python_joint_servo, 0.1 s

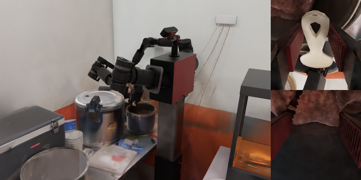R joints -4 65 116 56 9 25 93, 573 -224 111, 9 19 -98, -97 26 -4, 59. L joints -11 91 21 -101 -42 61 59, 344 -117 233, 47 -38 -80, 54 84 -9, 33. Camera -763 1386 1045, 55 -76 -34, -81 -59 0
right.servo_j([-0.078, 1.139, 2.019, 0.982, 0.163, 0.443, 1.626])
right.gripper.move(0.059)
left.servo_j([-0.185, 1.590, 0.359, -1.763, -0.741, 1.070, 1.032])
left.gripper.move(0.033)

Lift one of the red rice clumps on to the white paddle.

right.servo_j([-0.086, 1.141, 2.023, 0.978, 0.164, 0.440, 1.624])
left.gripper.move(0.000)
